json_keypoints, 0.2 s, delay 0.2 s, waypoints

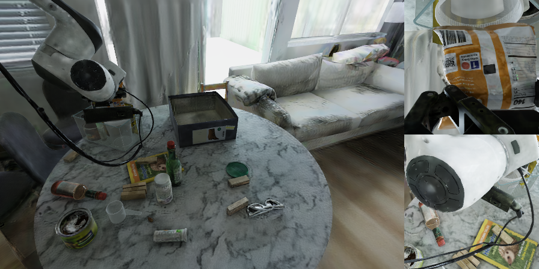R 600 203 229, 47 71 -53, -82 58 5, 74. Camera 219 -506 562, 67 47 -57, 57 -82 1
{"arm": {"points": [544.4, 118.0, 292.8, 638.9, 176.0, 227.1, 562.1, 230.1, 231.7]}}

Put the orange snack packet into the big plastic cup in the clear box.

{"arm": {"points": [563.8, 124.4, 292.0, 661.4, 188.1, 236.5, 581.7, 239.9, 237.3]}}
